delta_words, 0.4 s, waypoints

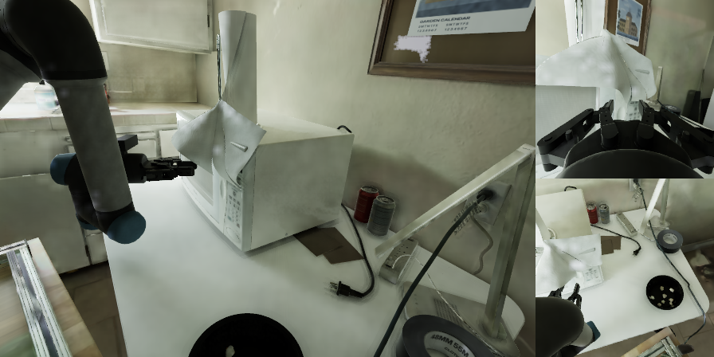R -184 243 630, 99 -2 15, 15 -8 -99, 50. Camera 471, 3 38 93, 100 -7 0

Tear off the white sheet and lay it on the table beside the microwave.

R right 13 up 22 away 12 tipaway 2 ccw 1 tipright 1 close 40
